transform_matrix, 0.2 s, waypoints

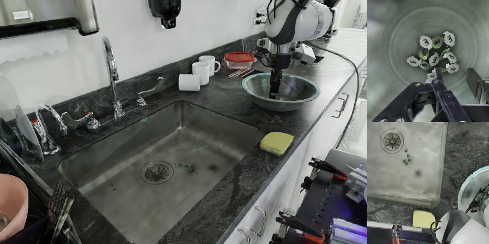R 391 -254 188, 1 0 -100, -26 97 -1, 35. Camera 193 590 572, 50 -69 -52, -82 -57 -3
matrix: -0.965 -0.262 0.008 0.391 -0.262 0.965 -0.004 -0.254 -0.007 -0.005 -1.000 0.188; gripper: 0.035

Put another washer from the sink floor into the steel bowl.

matrix: -0.955 -0.296 -0.002 0.406 -0.296 0.955 -0.001 -0.224 0.003 0.000 -1.000 0.256
